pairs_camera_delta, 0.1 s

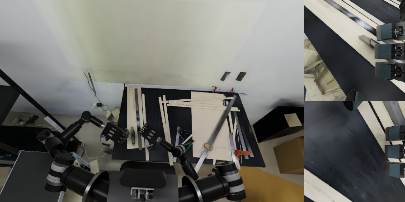R -26 322 1325, 23 49 84, 22 82 -53, 67, tips -111 -56 137, -124 -131 136, -101 -152 137, -76 -170 129. L -279 283 1302, -5 5 100, 99 -9 6, 42, tips -110 65 132, -108 113 133, -85 132 132, -62 152 125. Camera 1340, 2 -54 -84

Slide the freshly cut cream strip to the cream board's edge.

R: position x=+0 y=-8 z=+3 rotation rx=-0.6 ry=+1.3 rz=+3.2 grip=-1 thumb thumb_x=+0 thumb_y=+0 thumb_z=+0 index index_x=+0 index_y=+0 index_z=+0 middle middle_x=+0 middle_y=+0 middle_z=+0 ring ring_x=+0 ring_y=+0 ring_z=+0 | L: position x=+0 y=+0 z=+0 rotation rx=+0.0 ry=-0.1 rz=+0.0 grip=-1 thumb thumb_x=+0 thumb_y=+0 thumb_z=+0 index index_x=+0 index_y=+0 index_z=+0 middle middle_x=+0 middle_y=+1 middle_z=+0 ring ring_x=+0 ring_y=+1 ring_z=+0
